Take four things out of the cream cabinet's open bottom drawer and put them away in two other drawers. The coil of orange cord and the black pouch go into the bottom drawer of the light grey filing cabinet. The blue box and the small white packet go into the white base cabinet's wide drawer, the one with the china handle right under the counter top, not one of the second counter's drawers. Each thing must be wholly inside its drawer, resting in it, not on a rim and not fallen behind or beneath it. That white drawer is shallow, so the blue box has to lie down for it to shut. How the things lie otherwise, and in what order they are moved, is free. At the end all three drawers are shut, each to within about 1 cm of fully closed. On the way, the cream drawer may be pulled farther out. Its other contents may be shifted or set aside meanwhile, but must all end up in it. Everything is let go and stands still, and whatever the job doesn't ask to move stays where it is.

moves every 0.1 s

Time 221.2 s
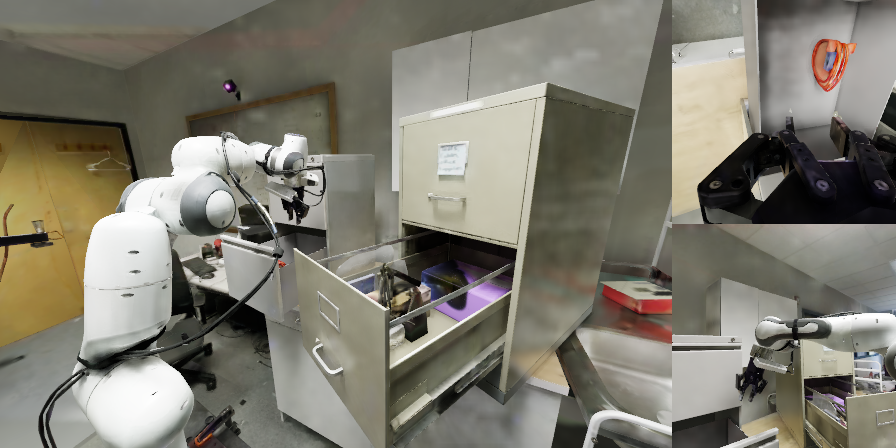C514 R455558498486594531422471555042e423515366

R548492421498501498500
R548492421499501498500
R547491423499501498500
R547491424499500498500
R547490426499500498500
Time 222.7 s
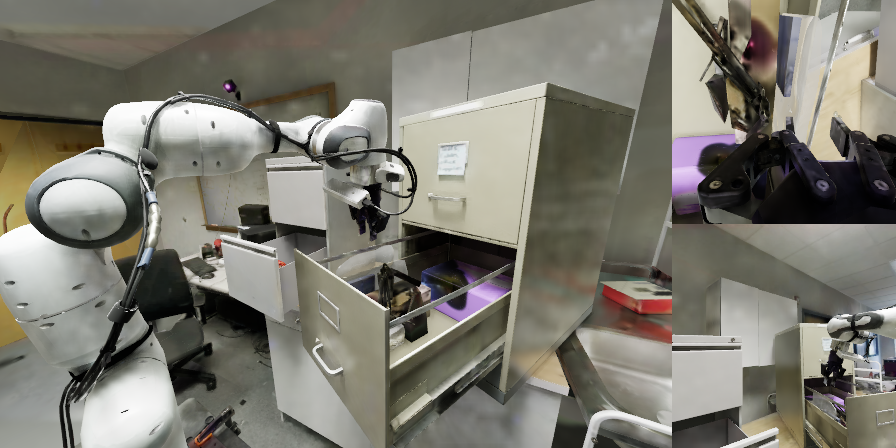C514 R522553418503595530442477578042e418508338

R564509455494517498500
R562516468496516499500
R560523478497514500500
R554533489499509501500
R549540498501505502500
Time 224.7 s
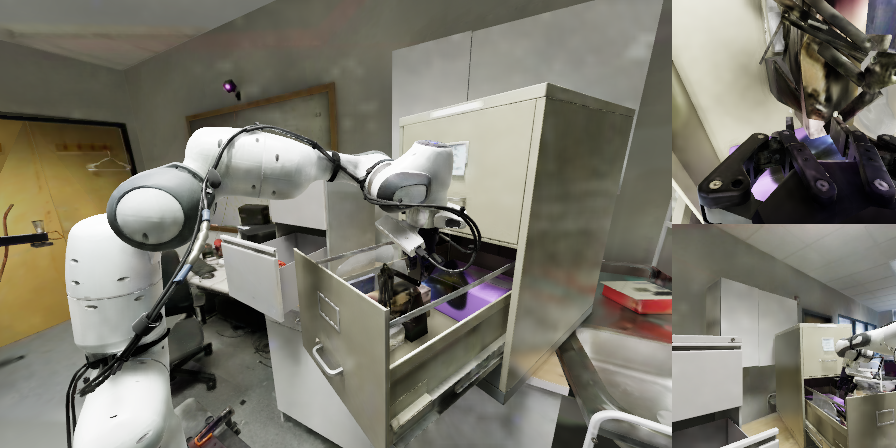C514 R552577406504595530460474588042e436513347

R497500499
R496499498
R497499498
R498499498
R498499498
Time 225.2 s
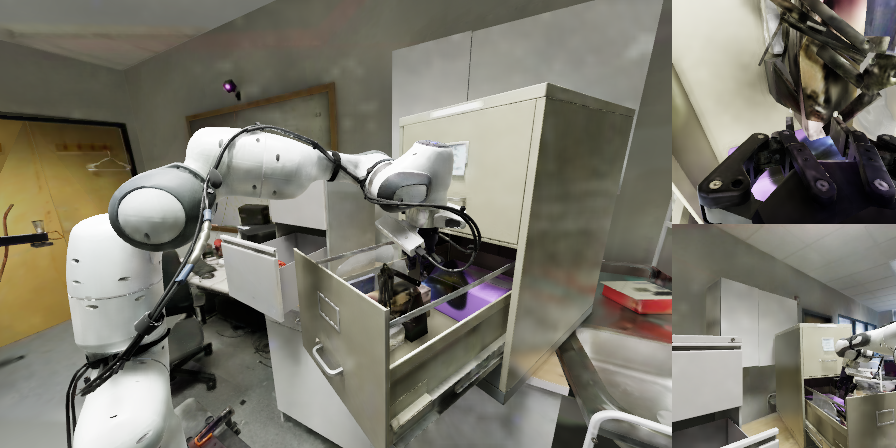C514 R552577406504595530460474588042e436513347

R498499498
R498499498
R498499498
R500507502
R501515505501500501500
R504528510
R507539515502500501500
R510544517
R511544518502500500500
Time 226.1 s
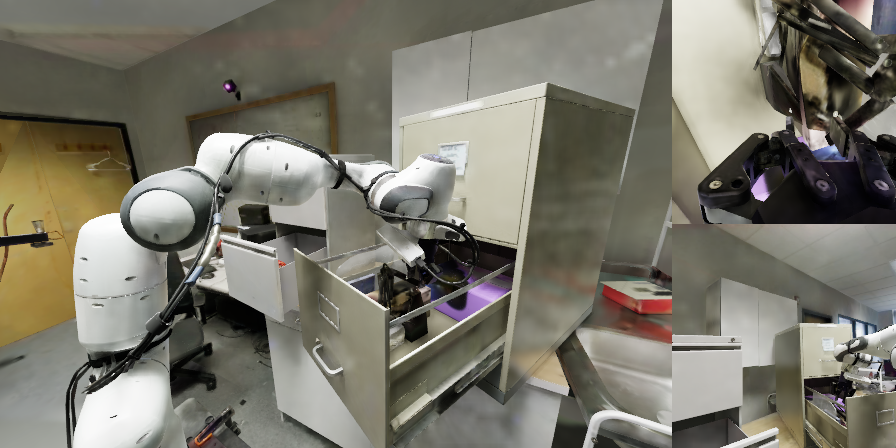C514 R552585409500595531461471588042e438514348

R510538515
R508531511
R507525507501500497500
R506521504501500497500
R508514498499500496500
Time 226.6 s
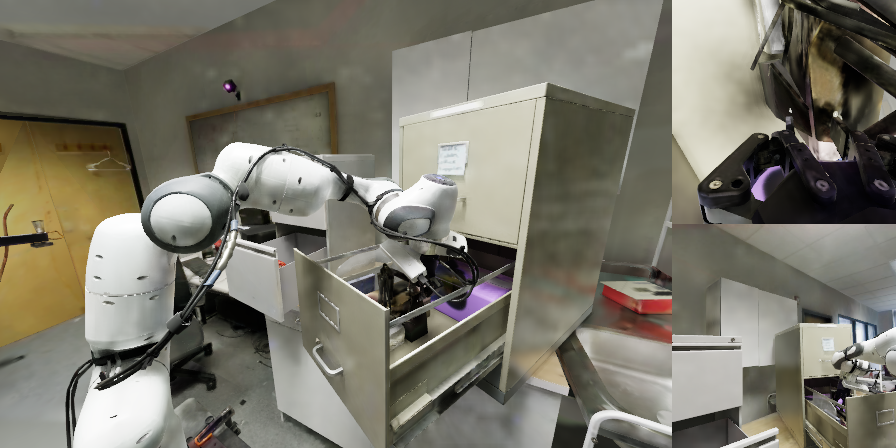C514 R554594411500595532462471587042e441516351

R510510493497500495500
R513507488495500494500
R515506483493500493500
R515509482493500493500
R513511483493500494500
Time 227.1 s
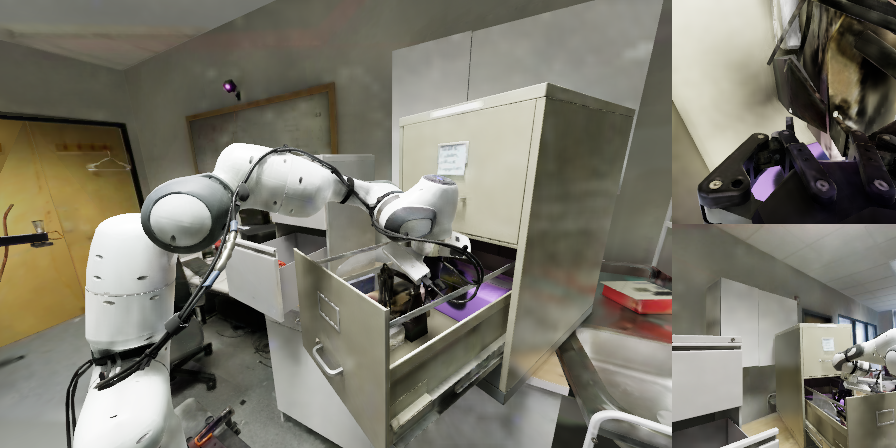C514 R556595408503596529461475588042e441516351

R510517487495500495500
R508522489496500496500
R507525490497499496500
R506528490497499496500
R505527490497499497500
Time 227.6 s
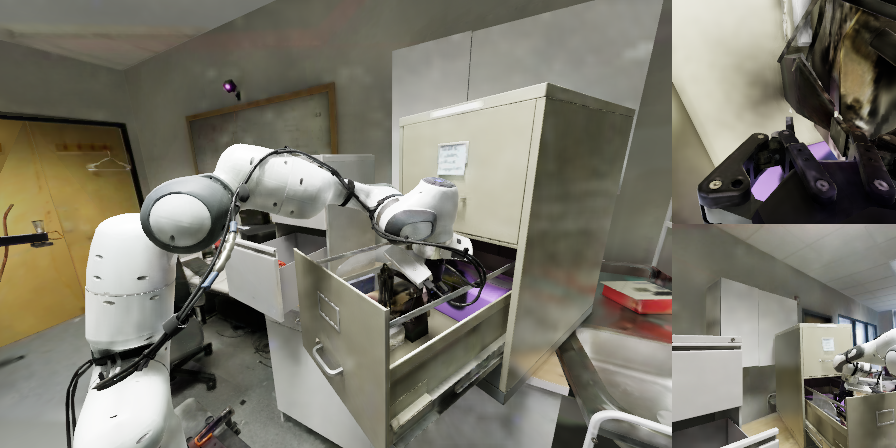C514 R558597406505596527460477589042e442516351

R504525491497500497500
R504523491497500498500
R503521492497499498500
R503521492497499498500
R503521492497499498500
R503521492497500498500
R503521492497500498500
R503521492497500498500
R503521492497500498500
R503521492497500498500
R503521492497500498500
R503521492497500498500
R503521492497500498500
R503521492497500498500
R503521492497500498500
R503521492497500498500
R503521492497500498500
R503521492497500498500
R500500500500500500500
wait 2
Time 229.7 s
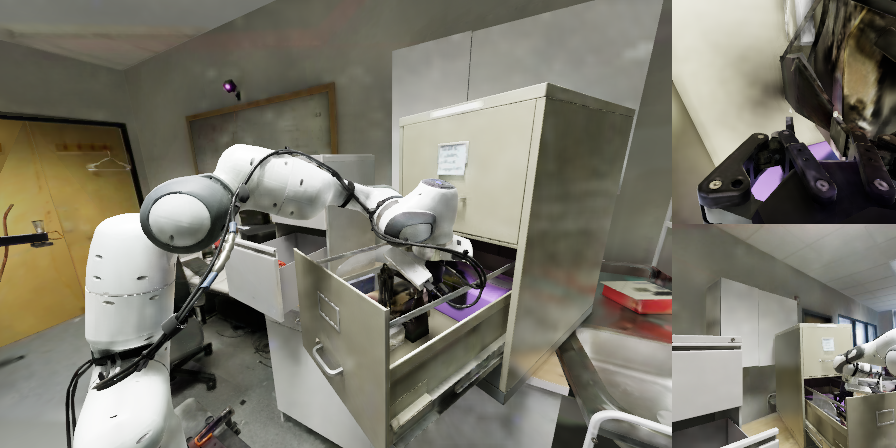C514 R558597406506596527460477589042e441516351

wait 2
R500502500
R498498500497498503500
R497494501495497505500
R496493503495496506500
R498493504495497505500
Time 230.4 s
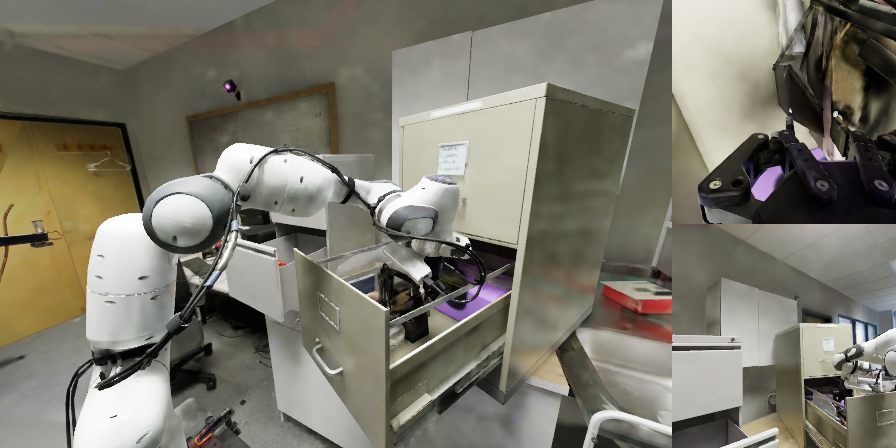C514 R555596407500596527459476588042e442516351

R499500503497498504500
R499507503498499502500
R501512502
R502514502
R502511502
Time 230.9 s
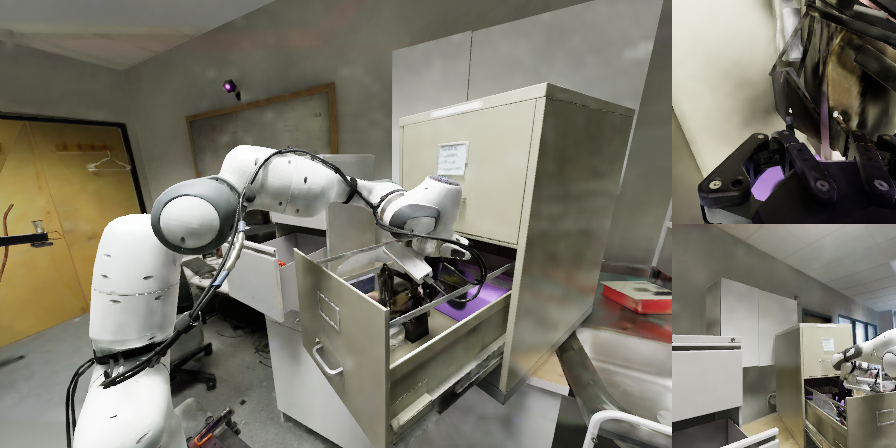C514 R554597407496597525458476588042e444517352

R502508502
R502505502
R502503502
R503503502
R503503502
R503503502
R503502501
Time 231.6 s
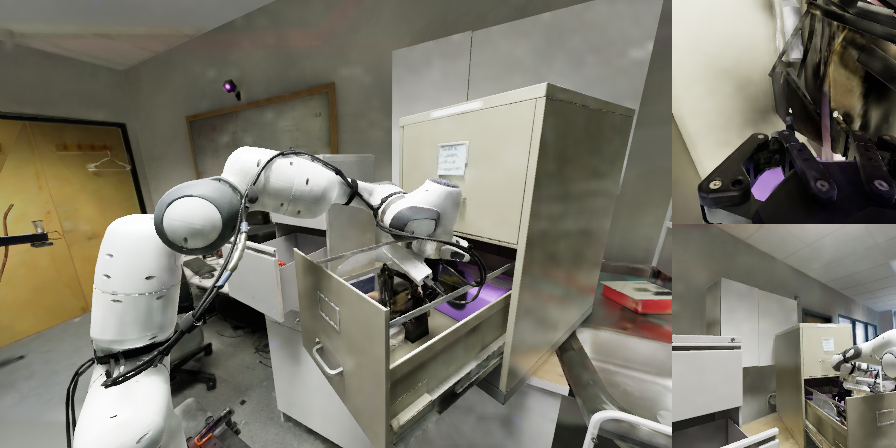C514 R554598408496597525458476588042e444518353

R502502500
R501501499
R501501499
hold
R500501499
R499501498
R499501498
R499501498
R499501498
R499501498
R499501499
R501502495499500500500
R503503492498500499500
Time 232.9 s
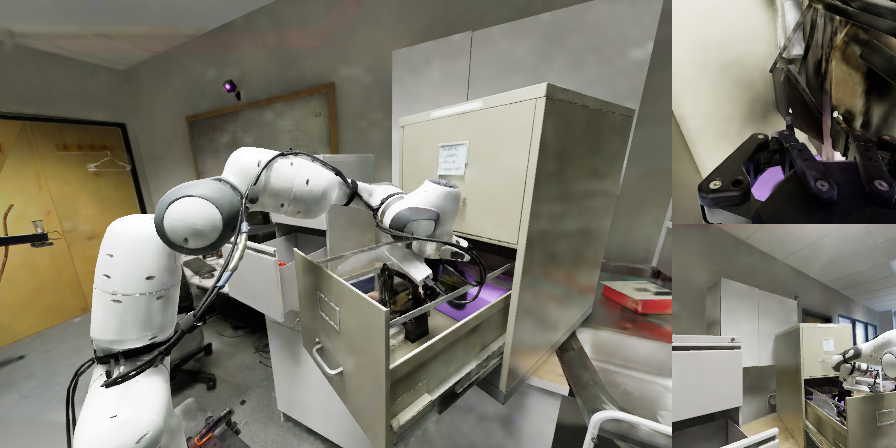C514 R555598408497597525458476588042e444518353

R505504489497500499500
R505506488497501498500
R506508491499501497500
R506508493500502495500
R505507495501502494500
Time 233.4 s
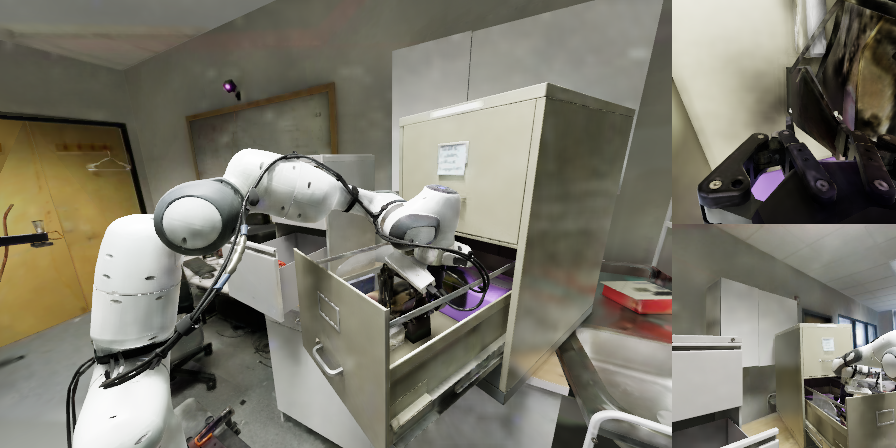C514 R557602404500598522458480589042e444518352

R502506495501502494500
R499500497502501496500
R497496499
R496492500
R497491501
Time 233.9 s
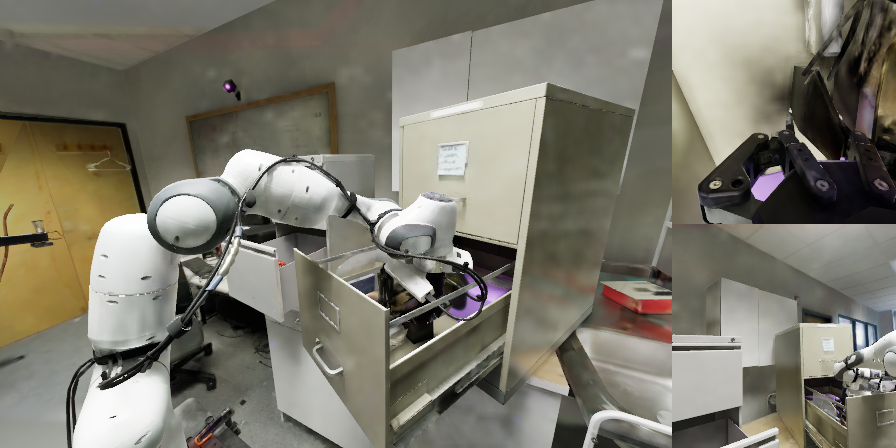C514 R558606403505597522459482589042e443517351

R497491502
R498492502
R498493502
R498495502
R499497501
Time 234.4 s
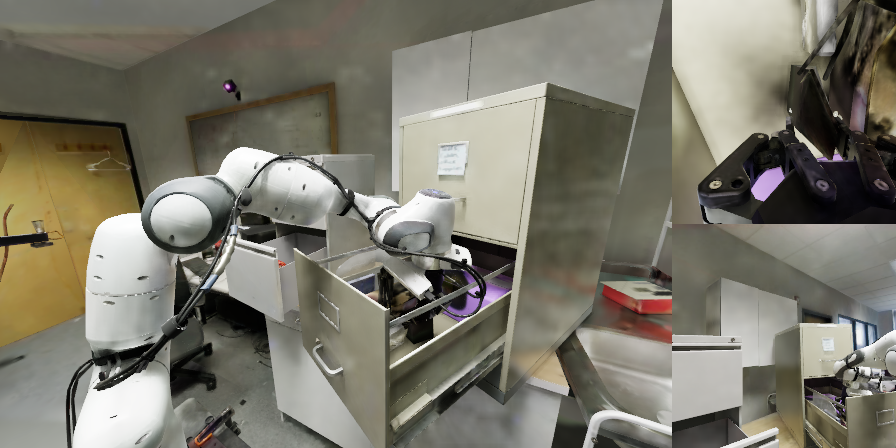C514 R557603403506597523458482589042e442516351

hold
hold
hold
hold
R500501502
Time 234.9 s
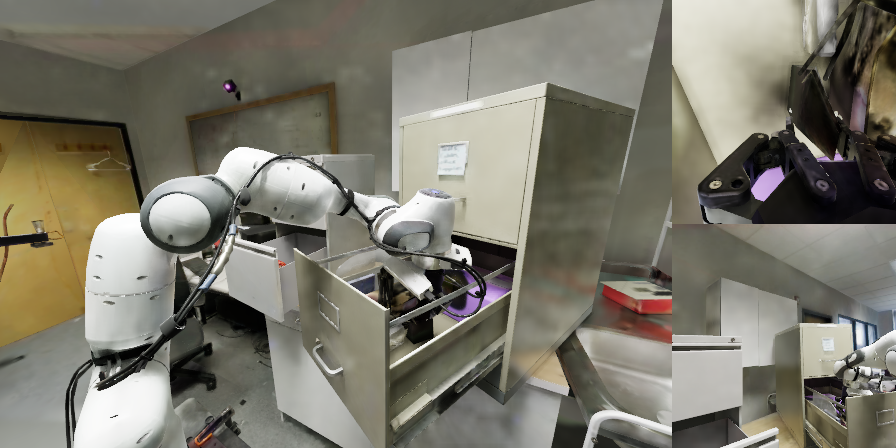C514 R557603403506597523459482589042e441516351

hold
hold
hold
hold
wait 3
R501501500499500501460
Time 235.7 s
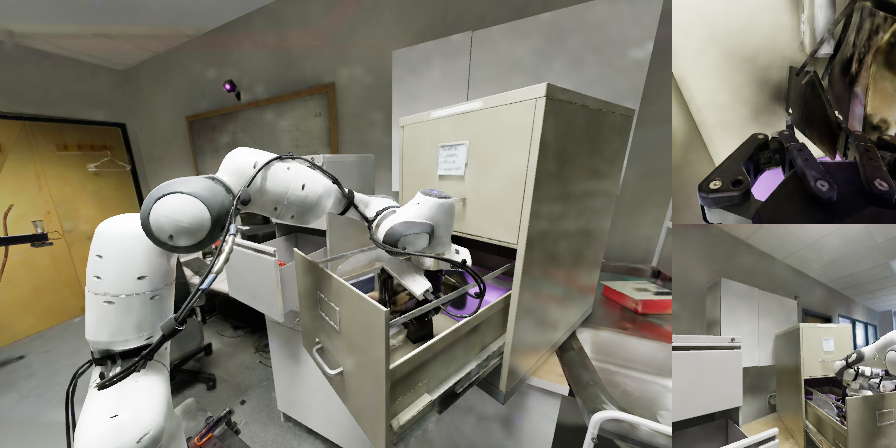C514 R557603403506597524459481589042e441516351

R501500500499500500460
R502500500499501500462
R502499500500501500471
R502499500499501500479
R501500500499500500485
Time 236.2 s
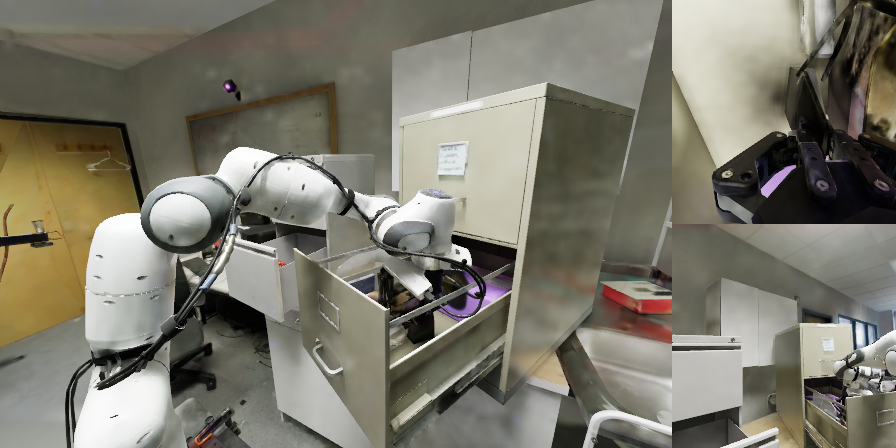C514 R557603403506597523459481589016e441516351

R501500501499500500485
R501500501500500500485
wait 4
R501493499498501498490
R501486499496501495490
R501476499493501493490
R500467499493501491490
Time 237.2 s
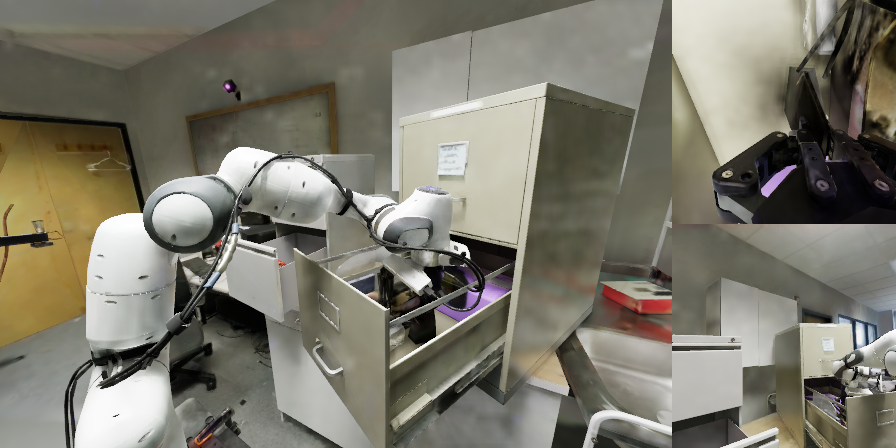C514 R558602403508598519458486590015e441516351

R497452497494501491490
R494441495495501493490
R491432491496502494490
R489428490497502496490
R486427489497501496490
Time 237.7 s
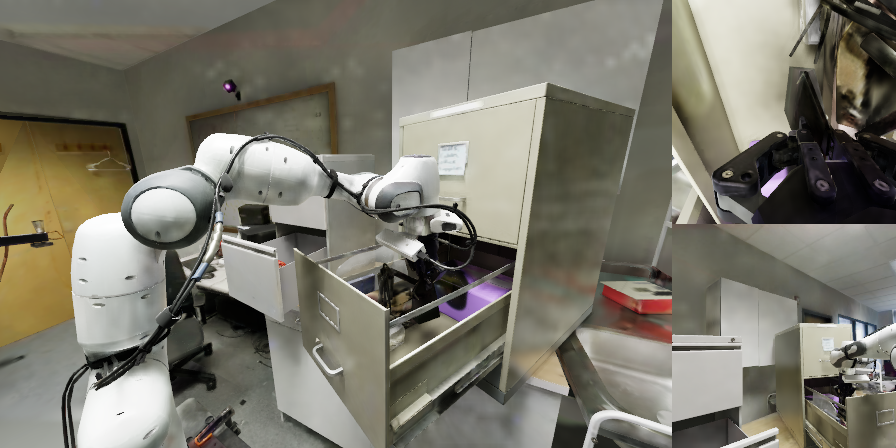C514 R557582403515598513457494590015e436513349

R484428490498499496490
R478425489498497494490
R472421489498495492490
R468423489498494491490
R465427490499493491490
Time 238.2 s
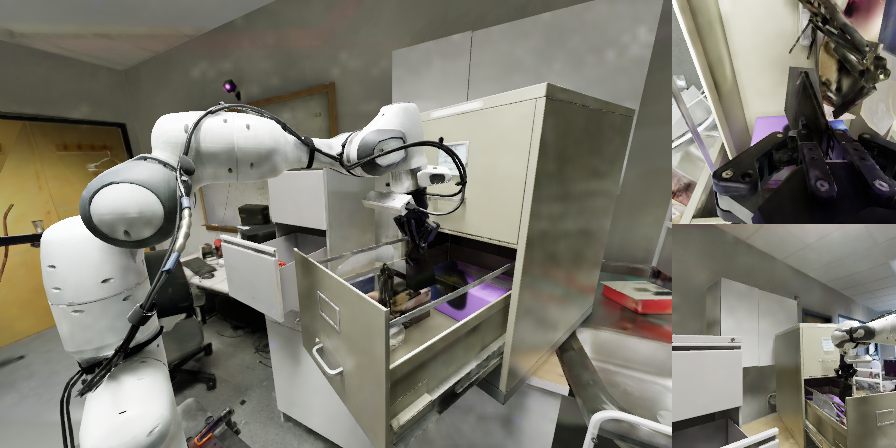C514 R550555400521597512453499588015e428510343

R468438491499493492490
R472449492499494493490
R480464493499494495490
R486474495498495496490
R492485496498496497490
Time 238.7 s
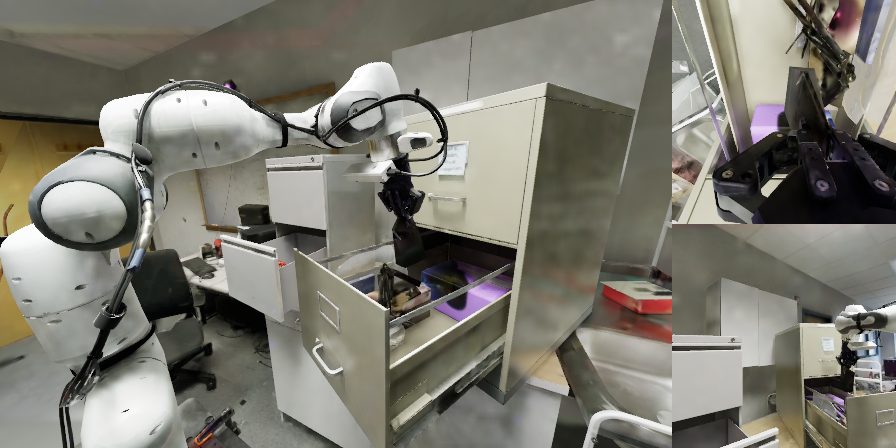C514 R542540398526596514449501586015e421509338

R495491497498497497490
R497494498498497497490
R497495498498497498490
R497495498499497498490
R497495498499498498490
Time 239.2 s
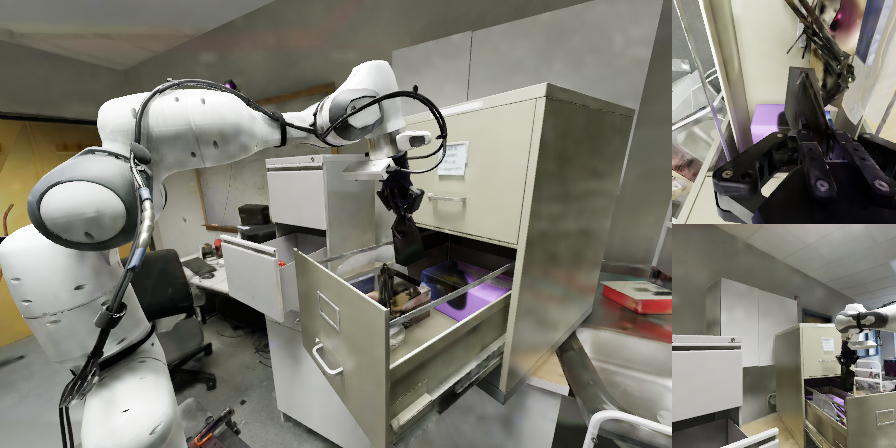C514 R541539398526596513448502585015e421509338

R497495498
R497496498
R498498498
R499500498
R500502498
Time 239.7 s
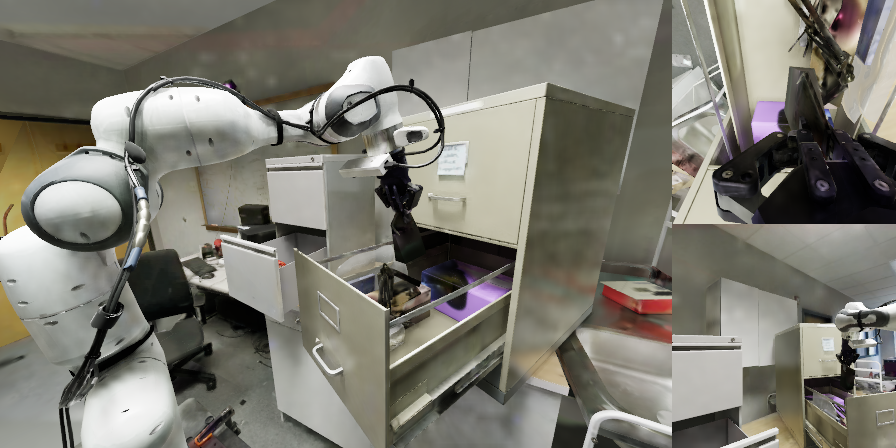C514 R541537398528595513447504585015e420508337

R500503499
R500503499
R500502499
hold
hold
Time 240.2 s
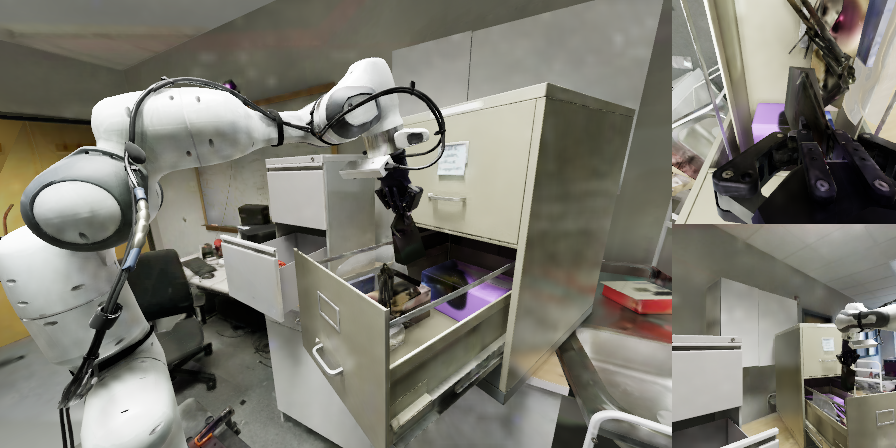C514 R541538398527595513447504585015e420508337

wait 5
R495498505501499499490
R488496510501498499490
R472489521503496498490
R459484529504494497490
R444478539506493496490
R434475544507493496490
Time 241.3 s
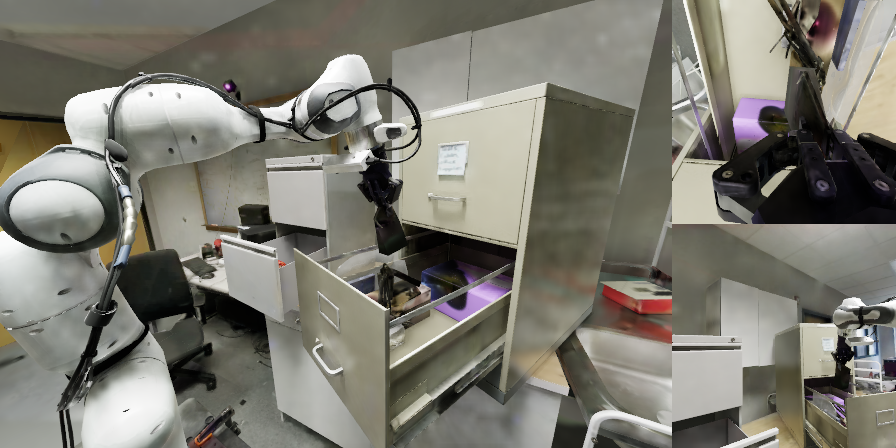C514 R528533407528594518440503580015e414508334

R429476549508493496490
R428478550508493496490
R431485554508494498490
R435491557507495499490
R440498562506496501490
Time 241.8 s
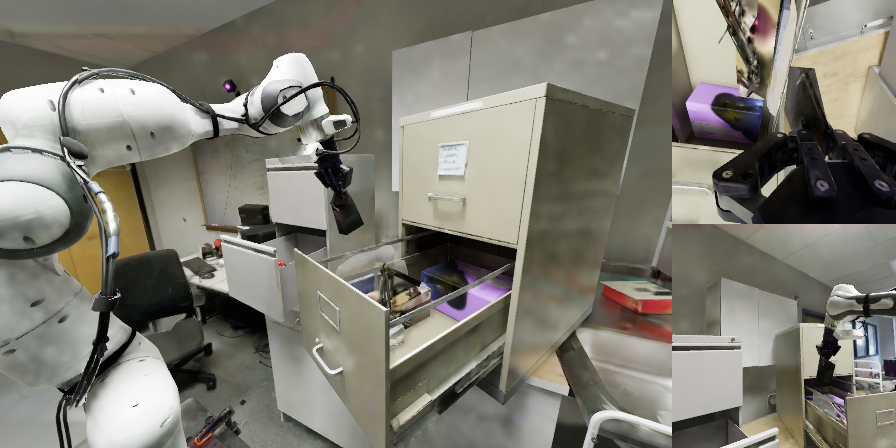C514 R501525426530591527431501572015e404508328

R444503567506496503490
R448508571505497505490
R452512575505497507490
R455514579504498508490
R457514581504498508490
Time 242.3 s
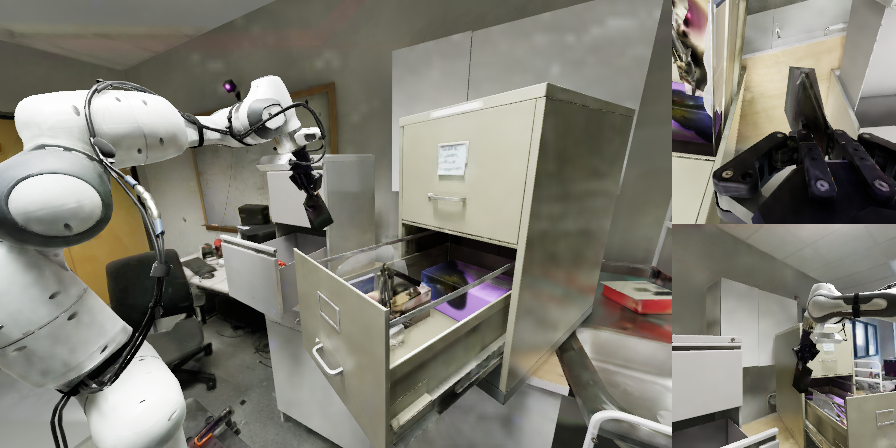C514 R481528447527591531426498568015e403508330

R458512584504498509490
R457510585504498509490
R457509586504498509490
R456509587503498509490
R456510587503498509490
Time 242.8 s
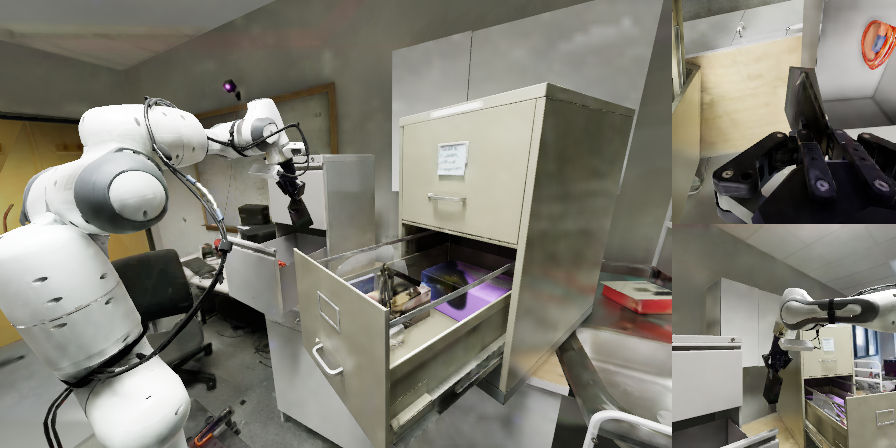C514 R461536477518592534422492563015e410508345

R457510587502499509490
R463517582501499508490
R467524577500500506490
R474537566497500505490
R478547558495501503490
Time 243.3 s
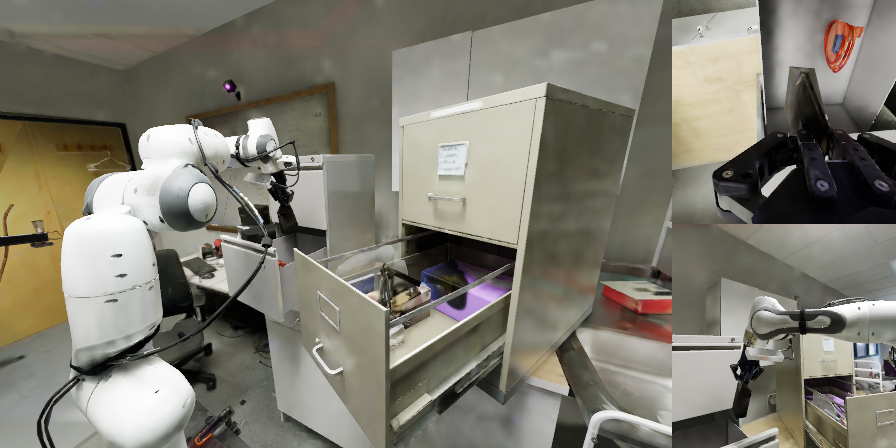C514 R445546500510594534420488559015e417513363

R484560547493501502490
R488571538492501500490
R491578531491501499490
R492583527491502498490
R494586523491502499490
